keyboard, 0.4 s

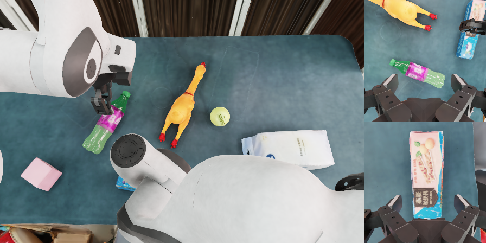R -105 810 148, 1 100 -1, -20 -1 -98, 85. L -185 602 332, 1 100 0, -6 0 -100, 85. Camera 875, -1 92 40, 100 1 0

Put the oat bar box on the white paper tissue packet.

R> a1 f32 x11
